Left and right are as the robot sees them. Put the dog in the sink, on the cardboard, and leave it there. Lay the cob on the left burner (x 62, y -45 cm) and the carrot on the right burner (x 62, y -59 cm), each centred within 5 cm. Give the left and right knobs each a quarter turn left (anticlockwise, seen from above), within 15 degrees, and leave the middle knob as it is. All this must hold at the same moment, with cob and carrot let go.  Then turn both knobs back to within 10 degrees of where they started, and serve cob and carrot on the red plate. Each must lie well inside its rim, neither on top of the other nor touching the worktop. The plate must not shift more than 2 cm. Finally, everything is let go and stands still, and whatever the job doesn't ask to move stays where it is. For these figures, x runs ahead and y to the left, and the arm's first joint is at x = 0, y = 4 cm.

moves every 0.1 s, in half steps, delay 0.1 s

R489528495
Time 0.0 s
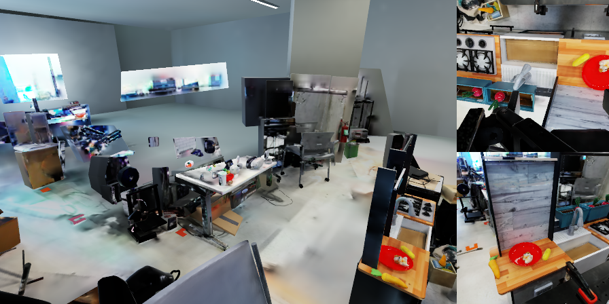C519 R781589514512597521439524425087e871526432

R477556492497500503500
R457602484494502504500
R442638477491504505500
R433660473491504507494
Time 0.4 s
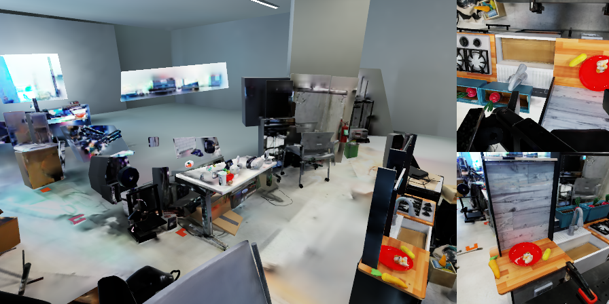C519 R777597513511597520440523424087e869526434

R430670470489504506494
R432670471489506506493
R432666471489506506500
R429664472490506509500
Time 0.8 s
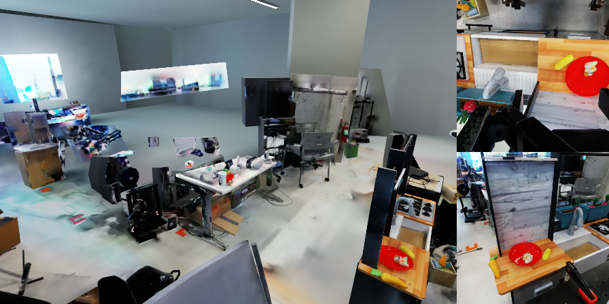C519 R768622509509598515439518423079e861526440

R428664471490506509500
R428664471488506508500
R427666473489506506500
R425668476489506506493
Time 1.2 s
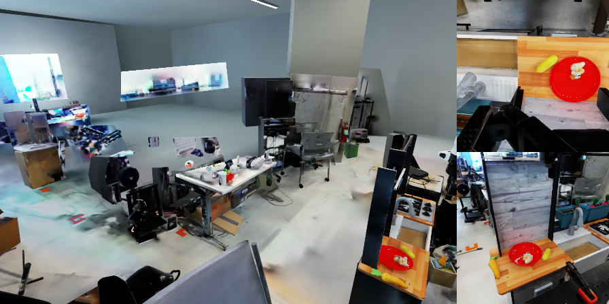C519 R758647505506599510437511423078e849528450

R425668481489506506493
R425668487491506505493
R420668494491504505500
R418670499491504505500
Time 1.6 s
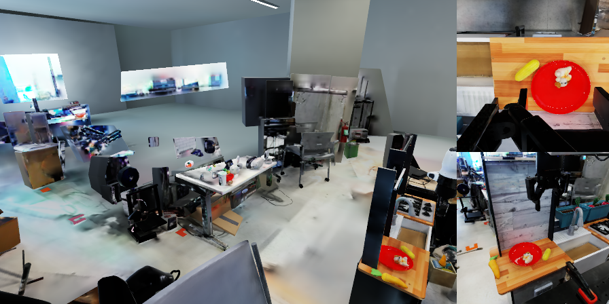C519 R750672501502600504436504423070e834535462

R417674505491504505500
R417676514497504503500
R419680521
R421678527
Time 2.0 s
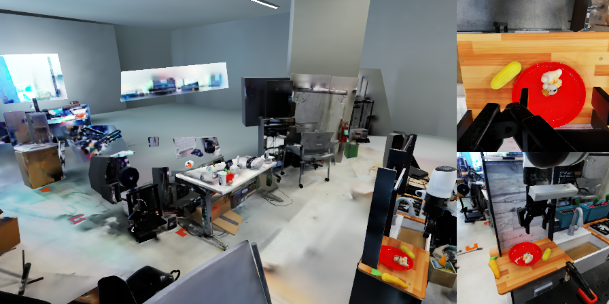C519 R741696499500600499435499424069e819549473

R421676531
R430652535
R439630539
R454584535
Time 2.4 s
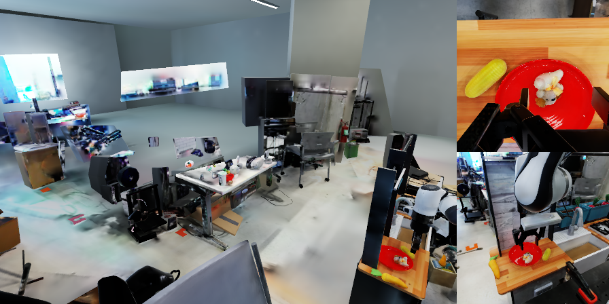C519 R734718500500600498435499424069e807566479

R467544527
R474516519
R480500515
R486496513
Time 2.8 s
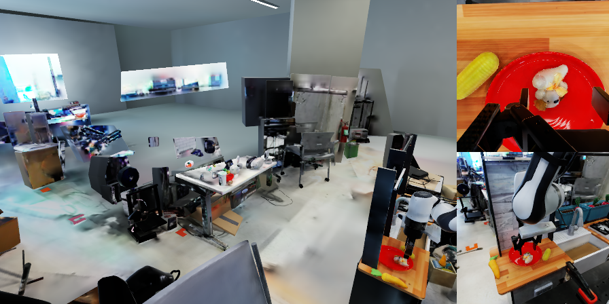C519 R730728503500600498435498424069e802576481

R491498511
R496502509
R500504504
R502504501
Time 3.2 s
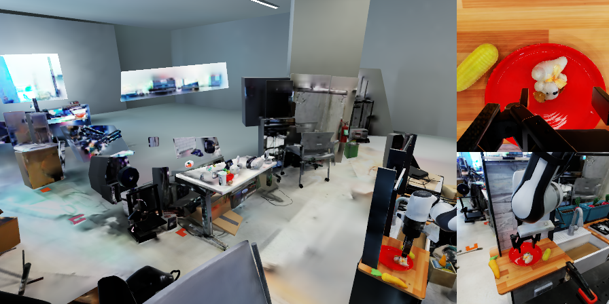C519 R728727504499600500435499424069e802577481

R504504500
R503500499
R502498501
hold
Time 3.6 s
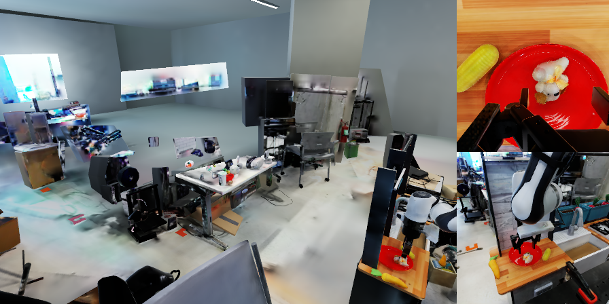C519 R728728505500600500435500424069e801577480

hold
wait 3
R501524503
R501548507
R500570509
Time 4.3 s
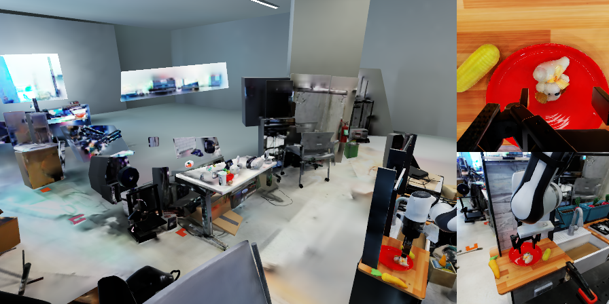C519 R728729505500600500434500424069e801578481

R498584510
R492578508
R489566506
R484548506501498507500
